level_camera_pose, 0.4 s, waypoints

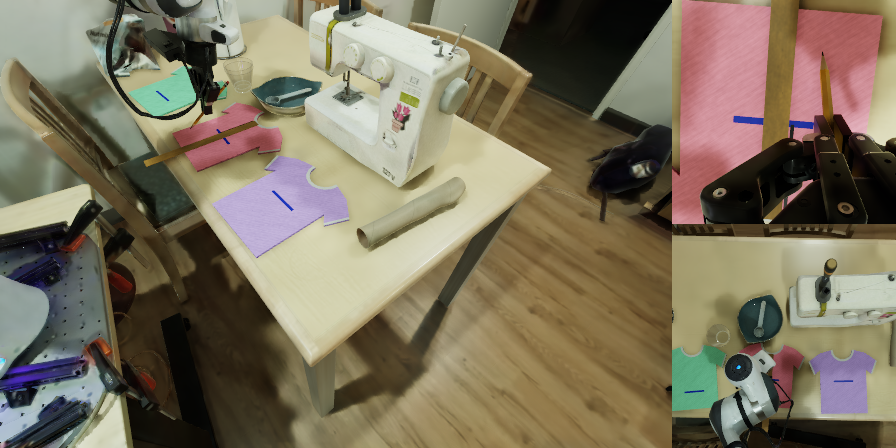R -334 482 770, -14 98 -14, -65 2 76, 7. Camera 552, 1 78 62, 100 -1 0
R417620443486598486435502576007

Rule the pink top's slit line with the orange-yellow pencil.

R412627447462588472441500581000
